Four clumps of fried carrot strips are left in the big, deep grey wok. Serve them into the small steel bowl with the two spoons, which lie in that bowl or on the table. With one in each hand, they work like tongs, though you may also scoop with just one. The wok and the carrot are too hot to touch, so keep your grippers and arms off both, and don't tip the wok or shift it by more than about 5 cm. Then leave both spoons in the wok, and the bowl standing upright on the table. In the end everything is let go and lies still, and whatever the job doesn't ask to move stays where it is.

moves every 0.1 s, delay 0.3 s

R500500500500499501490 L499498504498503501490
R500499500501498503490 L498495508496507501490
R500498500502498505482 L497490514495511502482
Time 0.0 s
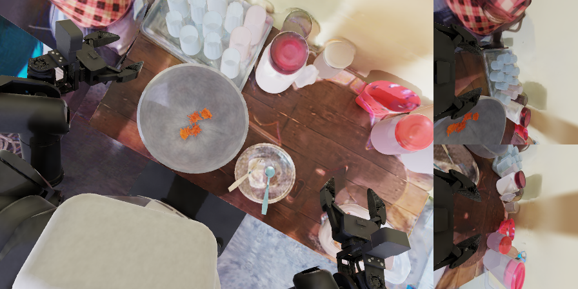C586 R590674240525557578595499470093e516667148 L447679330559560554568499427093e390666229

R501498499502497505486 L496489516493512503486
R501497499502496506481e516498496 L499487515492514504481
R502497499502496507486e518497496 L503486512492515504486
R503497498502497506481 L508487507491515505481
R501498499502497506487 L512488502490515505487
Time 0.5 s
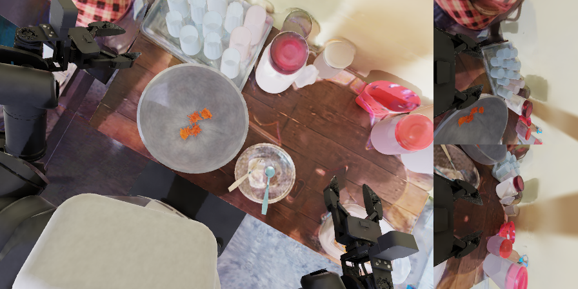C586 R588673240515557581597509476072e520667148 L448675334566567533552491415072e382660248

R500498499502496507481 L518487495490516505482
R500497499502496507486 L522488490490516506487
R501497499502497506491 L525490484492514506491
R501497500502497505500 L527491481493512506500
R501498500501497504500e512496495 L525493481493510505500
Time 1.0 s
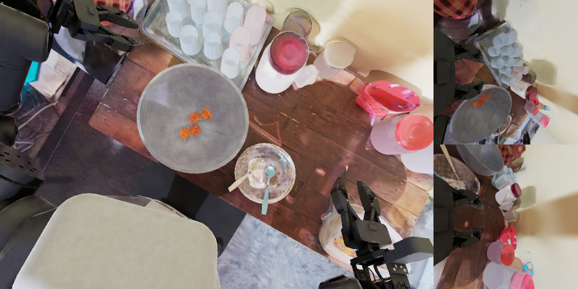C586 R588672240503555584596521483046e527666147 L456668332566575501527478406046e375644273

R500498499501497505500e513495495 L517495487496506504500
R500498497501496506500 L511497492498503503500
R499498499502496507500 L513495488498503504500
R500497499502496507500 L518496484497505504500
R499497499502496507500 L520495482497505505500
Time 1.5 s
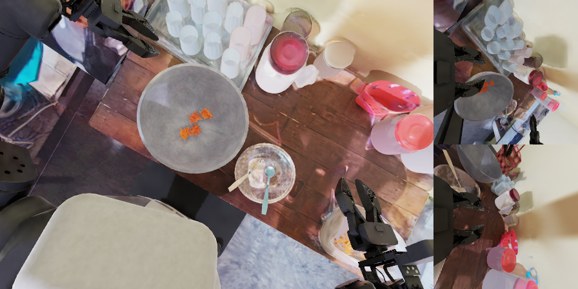C586 R587671240493553585595530489044e532665147 L466666324560578484514470406043e377631287

R500497499502496506500 L523497477496505505500
R500498500501497504500 L514498487498503503500
R500498500501498503500 L515499486498503503500
R498497500501497504500 L521499477497504504500e519482515
R498498500501497505500 L520500479498504504500
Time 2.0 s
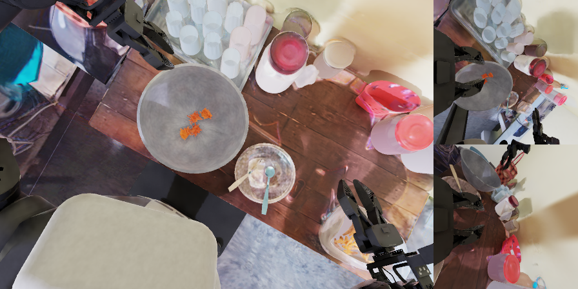C586 R587670239481548585591541497044e538663147 L477663314553581475508465407043e382618297

R499498500501497505500 L519500480499503504500
R497498500501496505500 L522500475498503504500
R498498500501497504500 L519501478499502504500
R498498500501497504500 L518502477499502504500
R497497500501496505500e509493493 L521502474499502504500e519483509
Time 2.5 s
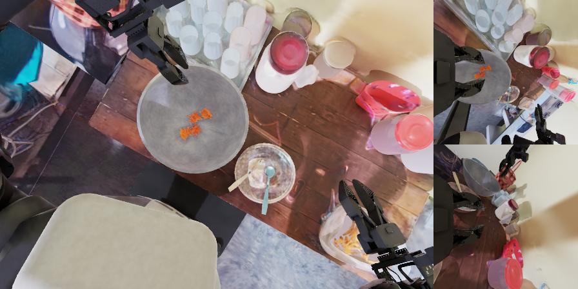C586 R585669239472545585587549503044e541661146 L487663302547583469505462408043e391612303

R497497500501497504500e510492492 L521503474499502504500e519480509
R498499498500497504500 L517506474501501506500
R497500498501497504500 L519506472501500506500
R497499499501497504500 L520506470501501505500
R497499500500498503500 L512504480501501504500
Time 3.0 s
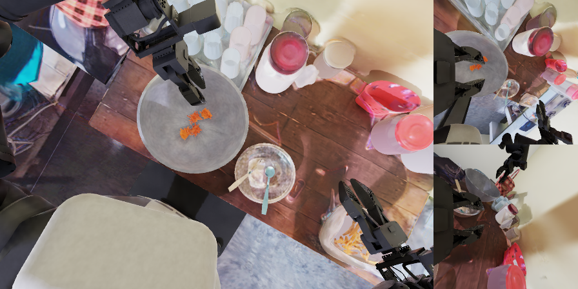C586 R584668239464541584583555509044e545659145 L497663289540585467506461408043e402607307

R497498500500497503500 L511505478501500504500
R495497500501496504500 L515506475502498505500
R496498500501496504500e508492493 L517507467502500506500e527489503
R497498500500498502500e507492492 L510505479501500504500e519491502
R497500497499498502500 L509507479503499504500
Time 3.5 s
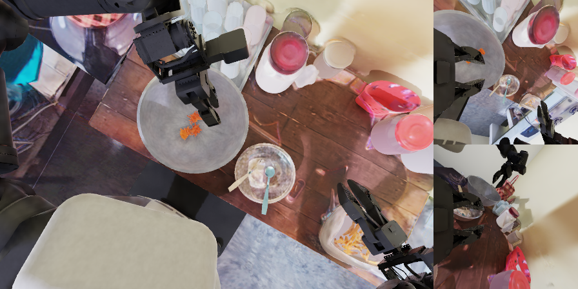C586 R582668238457538582579560513044e548657144 L506665276534589469511463408043e412603310

R494499498500497503500 L512509474504497505500
R493499499500496504500 L513510464503499506500
R494499499500497503500 L508507477502499504500
R493499499499497502500 L507508477504498505500
R489498499499496502500e506492492 L508511473506495507500
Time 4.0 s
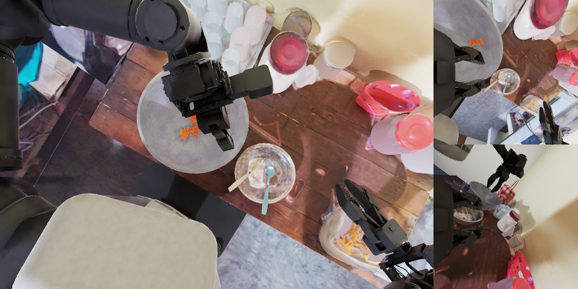C586 R579667238451535580575564518044e551655142 L513669263527593474517469407043e424600310

R486498498498496503500e507490491 L508513464506496507500
R492500497498497502500 L504509477504498505500
R488501498497498500500 L502510476505497506500
R484500498496498498500 L503513474507493507500
R483499498497497498500 L500514469506495507500
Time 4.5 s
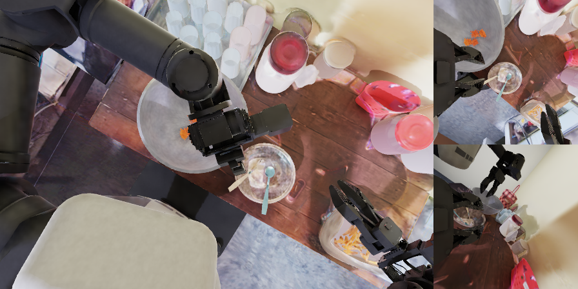C586 R575666237446534577571567520044e553652140 L516673251520597483526478406043e439600307

R486500498497498498500 L498514475506495506500
R488501498496499498500 L497512480506494506500
R490500498497500498500e501495493 L496511482505495505500
R492500498498500498500e501494492 L497509486505497504500e521496489
R495500497498500498500 L497507490504498503500e516493491
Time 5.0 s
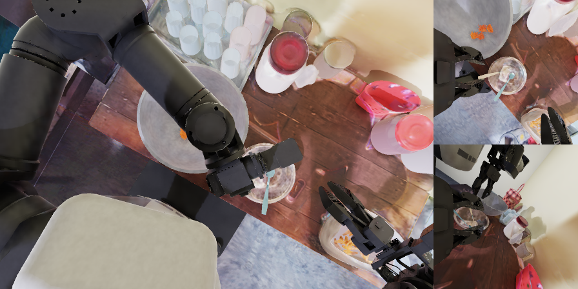C586 R568666236445541573573566518044e552652138 L517679240510599497540493408043e452601302

R496500499 L497505493503498503500
R497500499499500499500 L497505495503498503500
R497500499 L498505495502498502500
R497500500499500499500e503495495 L498505495502498502500
R497500500e504493494 L497504496502498502500
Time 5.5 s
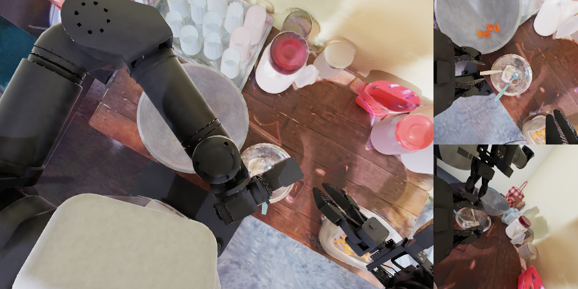C586 R566666236446545572575565516044e553650136 L516682235505600504544501410043e460601298

R499500498 L497504495502498502500
R499501498499500499500 L497504496
L498503497
Le503496498
Le503495498
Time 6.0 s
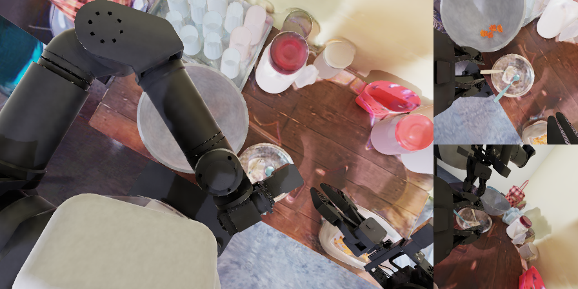C586 R565667236447546571575564515044e553649135 L516684233502600507547505412043e463601296

hold
hold
hold
L499511501502499500500
R498500500499500500500 L499522502
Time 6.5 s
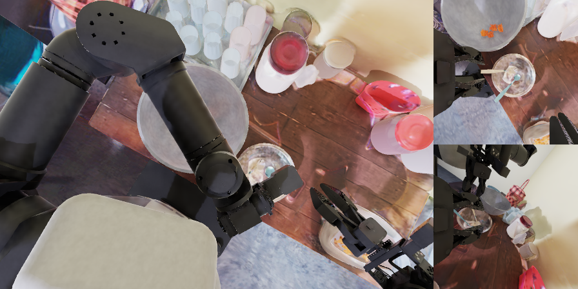C586 R564667236447547571576564515044e553649135 L515684233502600507547505412043e464601295

R497500500498500499500 L498525500502500500500
R496499500 L499522502
R494500500498501497500e501496495 L499515500500500501486
R492501499497501496500e501496495 L500511501500500501486
R491501497496501495500 L500505500500500500461
R490502498495502495500 L500502500500500500467e498505501
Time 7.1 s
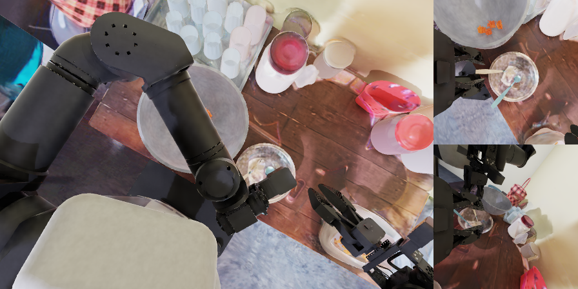C586 R562667236449550570577563512044e554648134 L515694234502599510548508413040e465604294

R490502497494502494500e508482487 L500500500500500500479e498505501
R491503496494502494500 L500500500499500500488
R491503496494502494500 L500497500499501500488
R489503496494502494500e506486491 L500494500500501500488
R490504496494502494500e507478486 L500483505500502499490
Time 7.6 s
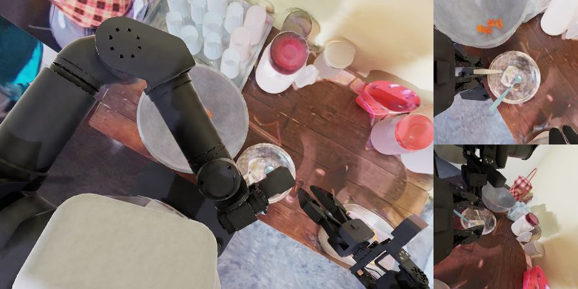C586 R557668234456561566583555504044e556643130 L515695234502599510548508413014e465605294

R489505495494502494500 L498474509499505499490
R488506494493503493500 L496470517499508498490
R488505495493503493500e510464484 L493470522499510497490
R488506494493502494500e512463487 L492470523499510497490
R491506493494501496500 L495480515500506498490
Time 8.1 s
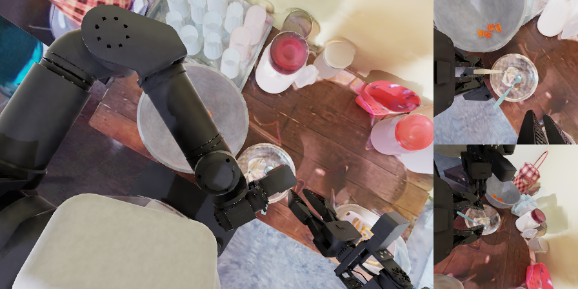C586 R552670233468573561589544494044e560633125 L513687237503600509541507409014e461601297

R491506494494501496500 L493482516500506498490e482477508
R491505496494503494500 L487479519499509498490e474473511
R488506494493502494500 L486475527500510497490
R491504495495501497500 L491483517499506498490
R492505495495501496500 L490483516499505498490
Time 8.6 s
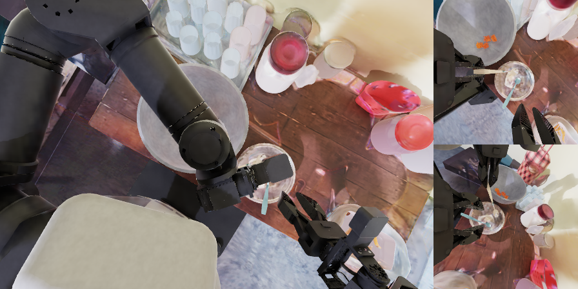C586 R548672231479582554593534486044e564621121 L508676246507600506527504404014e451591303

R491506495494503494500 L484480518499508498490e471478505
R487507493493502494500 L482476523499509497490e466475505
R490506494495501497500 L488485517501505498490
R491506494495501496500 L487486516500504499490
R492508493493503494500 L480482517499507499490
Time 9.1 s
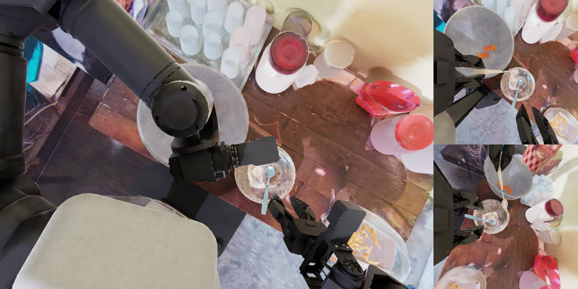C586 R544675228489589545595522479044e569614123 L501666255511599503512501401014e437583307

R487509490492502495500 L479477521500507498490
R491506492495501497500 L487484514500504498490
R492508491495500497500 L486485512500504498490e476487497
R493510490493501495500 L481483513499505498490e472485496
R491510489493501495500 L480482517500504499490
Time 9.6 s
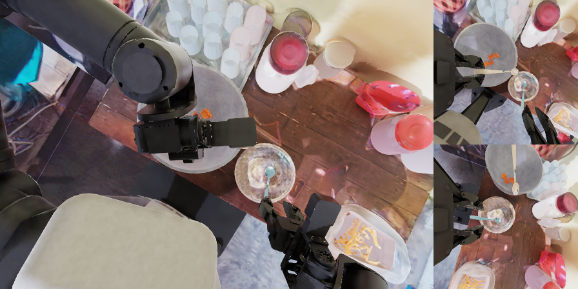C586 R540678225498593536596512474044e576607129 L492659263513599501503501400014e423577307

R492509490494500497500 L484486514500503499490
R495505494496500499500 L492492507
R498505495497500499500 L494492506500501499490
R498505494497500499500 L491492505500502499490e488488494
R498506493 L492492506e487486493
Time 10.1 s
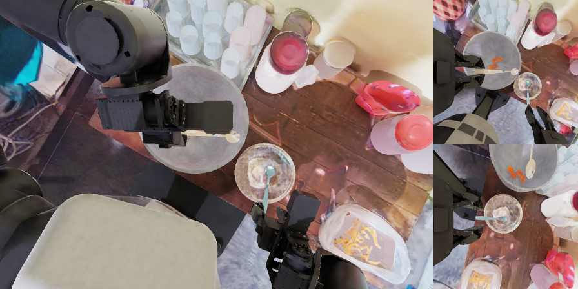C586 R538682221505596527596503471044e581602136 L484652268515599499497499400014e412573306

R498505495498500499500 L492494507501501500490
R499504496e503497506 L493495505
R499503497499500499500 L495496503500501500490
R500502497499500499500 L496497503
R500502498 L496496503e493491495
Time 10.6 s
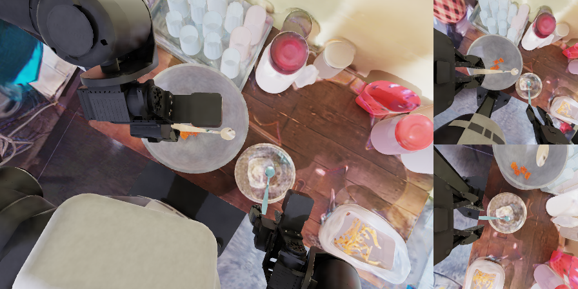C586 R537684218507597523596500471044e582600139 L480649271515599499494499400014e407569304

R500503498499500499500 L497495503501501499490e493488494
R499503498e503496507 L496496504
R499501498 L496499502
L498500501
Re501498503
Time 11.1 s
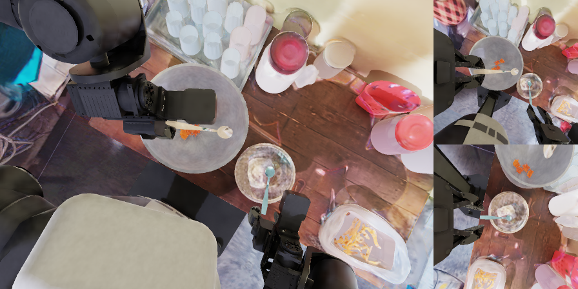C586 R536685216508597521596498472044e583599140 L479647272516599499493500400014e405567303

Re502498503
Re502498503
Re502498503
hold
hold
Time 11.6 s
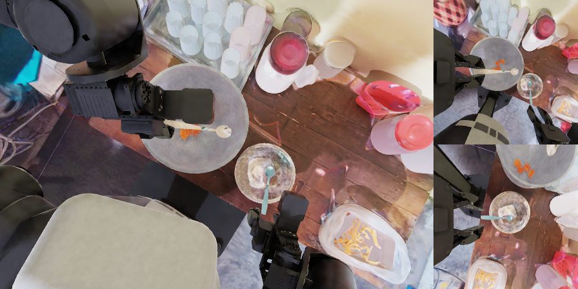C586 R536685216508597521596498472044e583599140 L478647272516599499493500400014e404567303

hold
hold
hold
hold
hold
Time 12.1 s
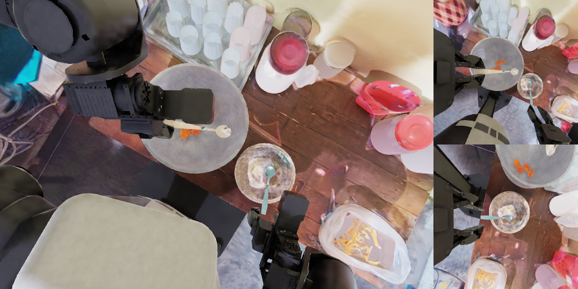C586 R536685216508597521596498472044e583599140 L478647272516599499493500400014e404567303

hold
R501512502501500498500e507488514
R502523504502500496500e511483526
R500526498
R497523497499499500500
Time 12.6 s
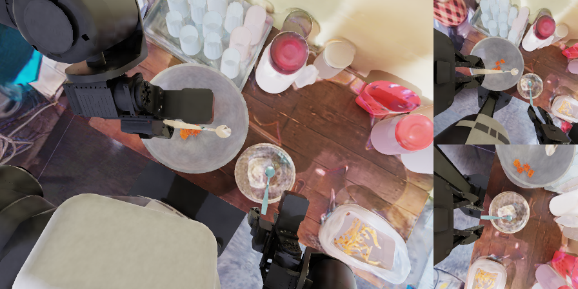C586 R537686219510597524595498470044e584598143 L478647272516599499493500400014e404567303

R501517499500500499485
R501512498499500500485
R500507498498500500461
R501503499499500500468
R500501498499500500479
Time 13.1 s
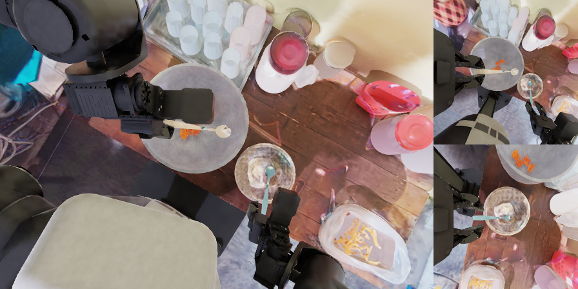C586 R537695219512596525596496471033e588594152 L478647272516599499493500400014e404567303

R501501498499500500488
R501501498499500500488
R501501498499500500488
hold
hold
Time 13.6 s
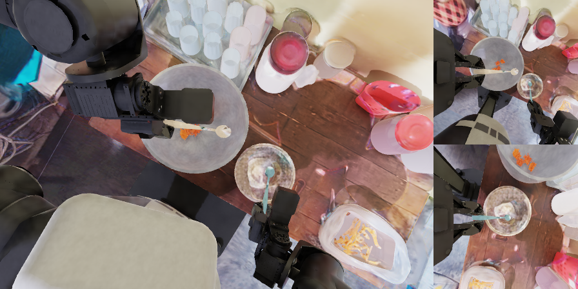C586 R537696219512596525596495471014e588593153 L478647272516599499493500400014e404567303

R500498499
R500496500
R500485503501497500490
R501476507501494499490
R503467515501490499490
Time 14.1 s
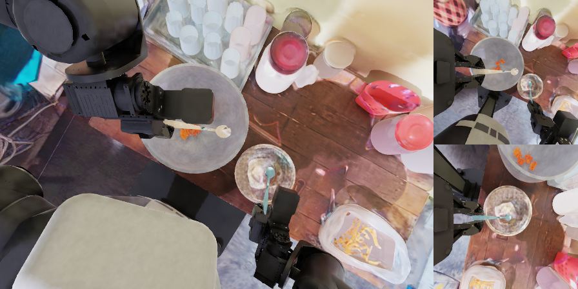C586 R538696218512597523596495471014e588592153 L478647272516599499493500400014e404567303

R505463518501485499490
R507462521502484498490
R507464520502485497490
R506464517501484497490
R505464516500484498490
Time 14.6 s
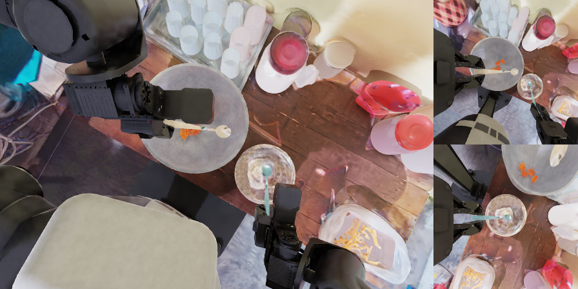C586 R537682222506597522600495491014e587586152 L478647272516599499493500400014e404567303

R504461515501484498490
R503459513501484498490e493475505
R500461508501487498490
R499463506502489498490
R500478504501493499490
